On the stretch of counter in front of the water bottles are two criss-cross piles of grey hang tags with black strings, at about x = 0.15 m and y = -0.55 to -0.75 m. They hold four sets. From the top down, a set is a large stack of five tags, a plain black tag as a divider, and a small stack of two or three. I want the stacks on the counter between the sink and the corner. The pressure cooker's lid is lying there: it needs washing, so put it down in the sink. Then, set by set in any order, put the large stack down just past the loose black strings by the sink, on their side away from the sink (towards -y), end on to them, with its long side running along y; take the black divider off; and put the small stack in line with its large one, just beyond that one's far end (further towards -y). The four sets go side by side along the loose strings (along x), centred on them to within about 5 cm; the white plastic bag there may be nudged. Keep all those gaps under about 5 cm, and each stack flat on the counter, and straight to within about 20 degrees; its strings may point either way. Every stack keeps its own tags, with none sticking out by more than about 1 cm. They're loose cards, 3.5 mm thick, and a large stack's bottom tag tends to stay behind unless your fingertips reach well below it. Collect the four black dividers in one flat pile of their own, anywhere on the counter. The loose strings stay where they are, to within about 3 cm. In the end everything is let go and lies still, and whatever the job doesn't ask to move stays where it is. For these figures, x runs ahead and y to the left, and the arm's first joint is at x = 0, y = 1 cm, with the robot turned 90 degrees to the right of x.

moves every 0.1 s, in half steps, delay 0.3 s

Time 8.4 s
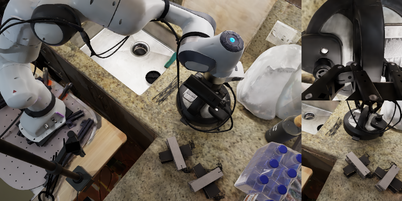C566 R556720352500600500426500568028e441625370

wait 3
R487498513
R475498525
R448498551
R424500572
R397498597
R377498613
R362498621
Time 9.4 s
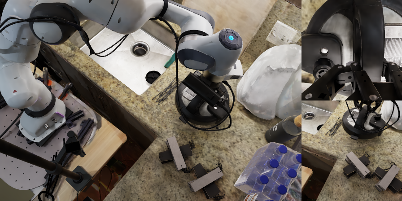C566 R553720355499600501427499568028e439623371

R354498623
R352498620
R352498616
R354498615503500494490
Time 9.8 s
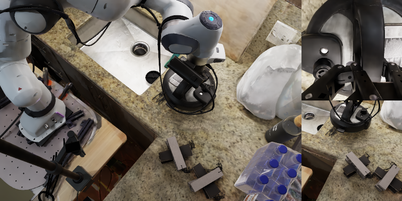C566 R539720372498600499427499568028e427615373

R356498617505500494490
R358496619505500494490
R362496621505498494490
R364494620505498492490
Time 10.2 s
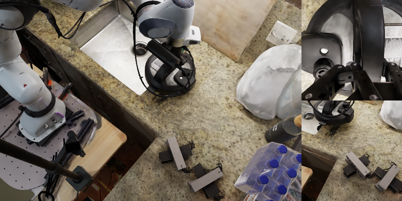C566 R520720390498600498427499568028e414607370

R366494620505498492490
R368494618505500494490
R368496618505500494490
R372498617505500494490
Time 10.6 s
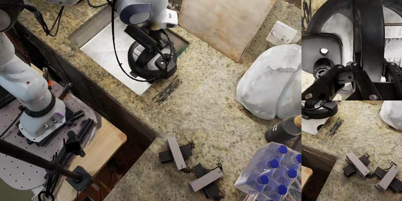C566 R503720406498600498427499568028e405603366

R374502615505498494490
R386524602505498494490
R399546591505498494490
R426582564
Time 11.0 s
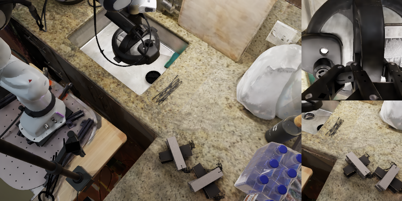C566 R483720425498600499427499568028e398601363

R449612545
R473636523
R489648513
R495652509
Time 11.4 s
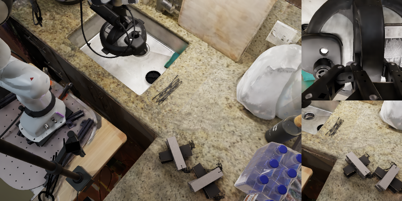C566 R466726441500600500426500567028e397602366

R499652508
R499644508
R499634506
R501610506
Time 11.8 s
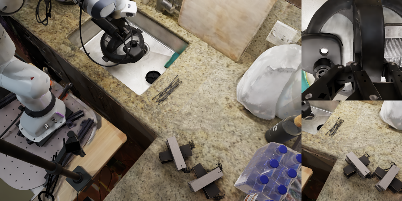C566 R464746442500600500427500568028e401605378

R505588507
R507562507
R507546507
R506528505
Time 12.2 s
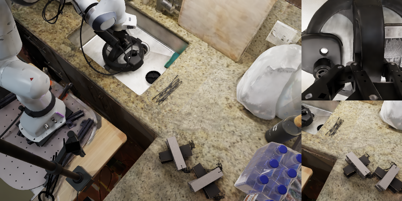C566 R463765442500600499427501568028e407613391

R504516504
R502510502
R500506502
R498506500
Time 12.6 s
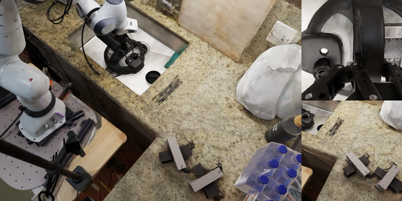C566 R464771443500600499427501568028e410617396

R498506500
R498506498
R496506496
R496504496
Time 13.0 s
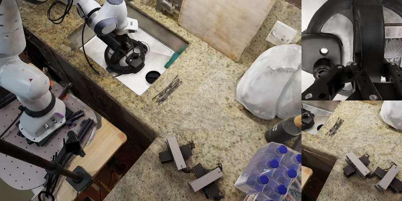C566 R464771444500600500427500568028e411617396

R496500496
R496498496
R498496498
R498496498
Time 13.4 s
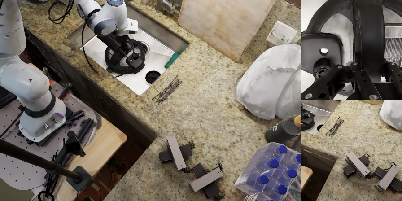C566 R464772444500600501426500568028e411618397

R498496500
R498496500
R498496500500502500532
R498496500500502500532
R498496500500502500532
R494500495498502502525
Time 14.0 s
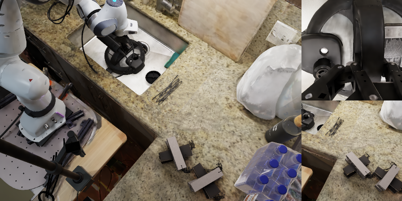C566 R464773443501600501426500568028e411618397

R491510489496502502517
R491514487496502504509
R495496491
R498476496
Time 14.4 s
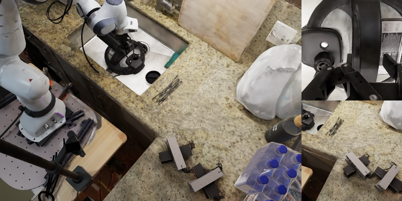C566 R465770445502600503426499568055e410616396

R500438500
R500402502
R498360498
R499332492
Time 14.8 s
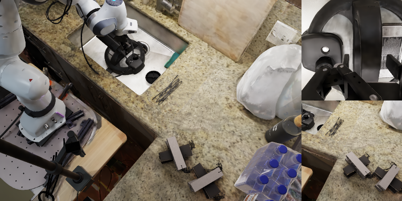C566 R464770443501600502427499568060e410615394

R506326464
R513330437
R530366397498510498500
R543400366498520498500
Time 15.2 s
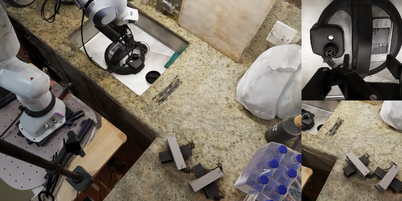C566 R465755444500600501427499568060e405609386

R556442343496542498520
R561470332496558500520
R565486332496570500517
R565492334496574500509
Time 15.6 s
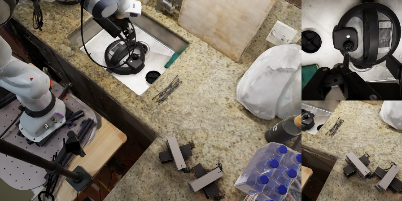C566 R471732431500600502432498573061e398601365

R567492336494576497500
R569490337494576497500
R570488339494576497500
R572488339494576499500
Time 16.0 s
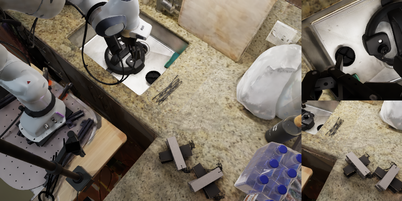C566 R480730406499600503462497592080e395600354

R575488337494578499500
R579486336494578499500
R585488334492578501500
R587490335492578503500
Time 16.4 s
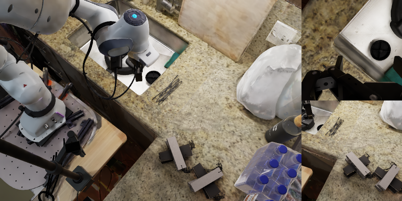C566 R490730382500600503502497600080e395600350

R591494337492580503500
R593498335491580505500
R593500333491580505500
R595500332491578505500
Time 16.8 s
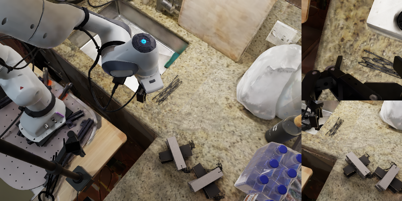C566 R499727357502600504541496591080e397601348

R593500337491576507500
R590502343491572507500
R582502364489562507500
R574504381489552507500
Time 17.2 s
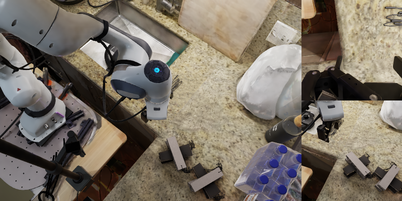C566 R509726334503600504574495567080e406603352

R560506412491538507500
R550506433493530507500
R537504458493518507500
R527502473493510505500
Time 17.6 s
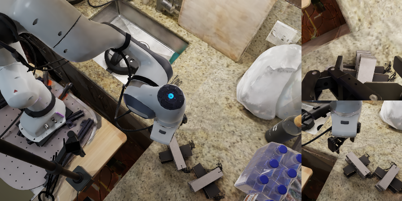C566 R517726316503600503591496542080e417606356

R522502484495504506500
R517500488496502504500
R515500488496502504500
R515500488496502504500
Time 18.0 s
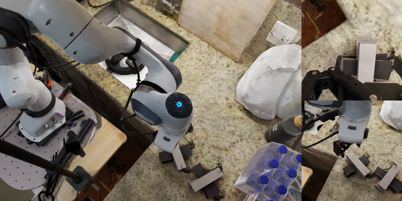C566 R521727309502600501595498532080e424610357

R513500489
R509502491
R505502494
hold
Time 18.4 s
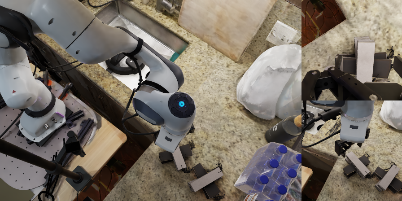C566 R522726309502600501595498531080e424610358

hold
hold
R498496502
R498498502
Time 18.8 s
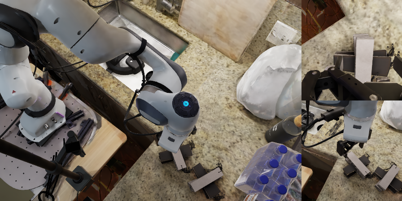C566 R524727308500600499595500531080e427612359

R498498504
R498498504
R498498504
R498498504
R498498504
R498514504500500498500
R498530504498500496500
R500558504497500494500
R502580502493498491500
R502582498493498493500
R503574494492496495500
R505550491494496495500
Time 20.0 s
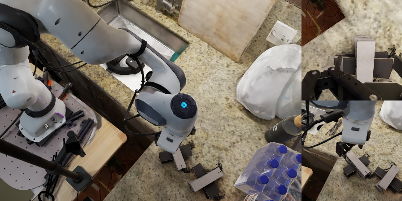C566 R523730309501600499596499529080e427612359

R507530489496496496500
R507518489496496496500
R507512489496496496500
R507510491496496496500
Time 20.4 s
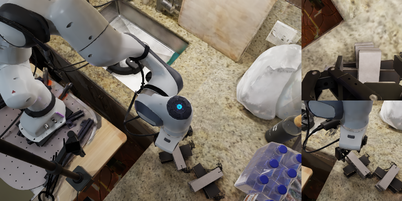C566 R523739309502600498596499529080e431614361

R507510493496496496500
R505510494498496496460
R500510496498496498460
R500506498498498500460
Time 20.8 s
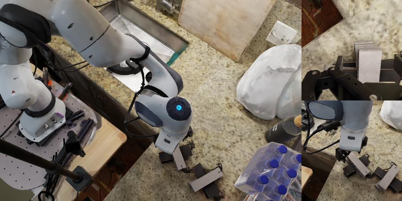C566 R523739309503600497596498529080e431615361

R500502498500500500460
R500500500500500500460
R500498500500500500460
R500498500500500500460
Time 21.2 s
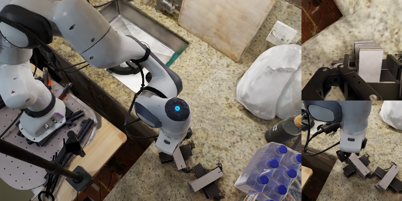C566 R523740308504600496595497531056e432615360

R500498500500500500465
R500486500500500500466
R500472500500500500466
R500452500500500500466
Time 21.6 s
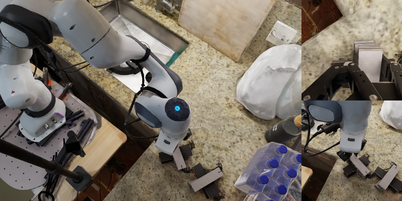C566 R524741308504600496595497531035e432615360

R500434500
R496432502
R491436505
R487454507
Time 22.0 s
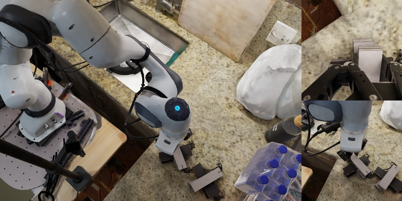C566 R524740308505600496595496531035e431615360

R485470506499502506490
R485480506499502506490
R485486504499504508490
R485486504499504508490
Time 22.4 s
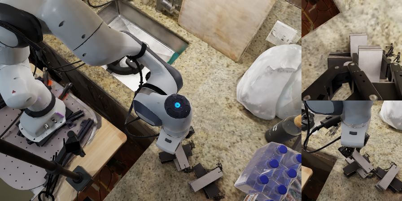C566 R525732307507600497595494532035e428612359

R486486502499504506490
R492486503
R496488504
R496492502
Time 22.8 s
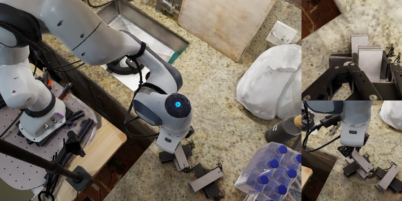C566 R525732308506600497595495531035e427612359

R498496500
hold
hold
hold
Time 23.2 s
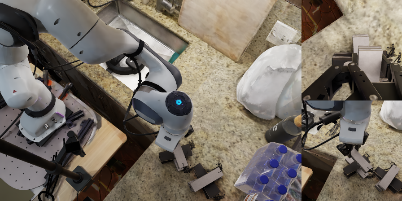C566 R524730308505600496595497530035e426611359

hold
R506506517500494502490
R512508534500490502490
R526512569500480504490
R538516597500472504490
R550522626500464504490
R560526644500458504490
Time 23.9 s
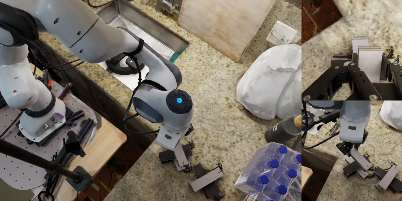C566 R524730311504600497595497532035e426611360

R566532650500454504490
R568536652498452504490
R570538651498452504490
R572540651500452504490
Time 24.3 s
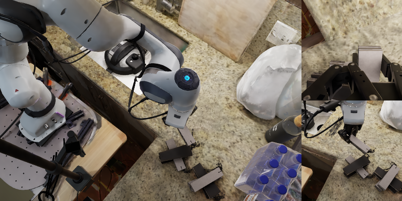C566 R530731331503600499588498547035e426612364

R572540649500452504490
R574542647502454504490
R568548632502462504490
R563554618502470502490
